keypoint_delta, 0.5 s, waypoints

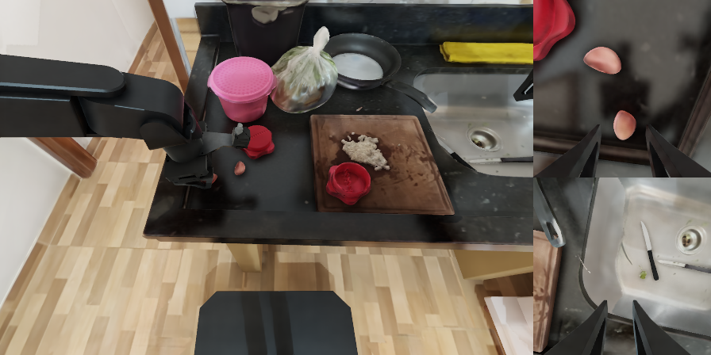R 463 291 341, -6 96 28, 98 0 21, 24. L -122 394 236, 12 99 3, 13 1 -99, 44. Base. Camera 418, -1 86 50, 100 1 0

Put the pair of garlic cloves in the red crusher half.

R500500500495500499504500501 L503510500498499504499500494 B500500500
